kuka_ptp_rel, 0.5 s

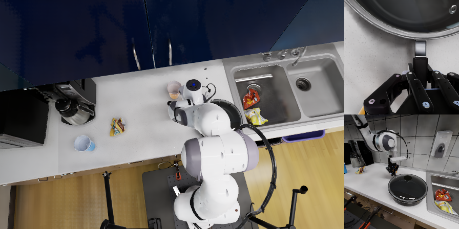R joints -13 18 6 -135 -6 151 -66, 502 -58 62, -3 -1 -100, -88 47 2, 26. Camera 133 115 1221, 30 -6 -95, -18 -98 0

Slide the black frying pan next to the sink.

PTP_REL {A1 0.12, A2 -0.11, A3 -0.18, A4 -0.30, A5 0.48, A6 0.44, A7 -0.37}
GRIP(0.2)
